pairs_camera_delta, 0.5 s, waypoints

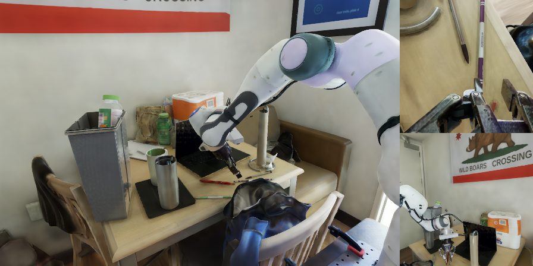R 170 180 1014, 55 78 31, 7 33 -94, 31. Camera 586, -3 -93 -36

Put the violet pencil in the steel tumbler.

position x=+0 y=+14 z=+13 rotation rx=+1.4 ry=+0.9 rz=+1.8 grip=-1
